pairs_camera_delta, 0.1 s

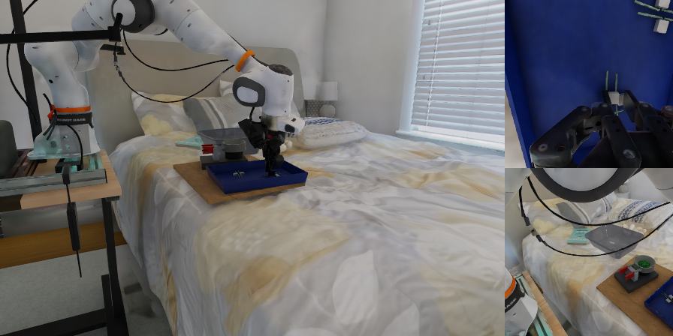R 60 9 1111, -6 84 54, -32 -53 79, 24. Camera 344, 0 -97 -25

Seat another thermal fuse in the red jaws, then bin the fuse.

position x=-1 y=+4 z=-1 rotation rx=-0.8 ry=+0.0 rz=+0.1 grip=-1
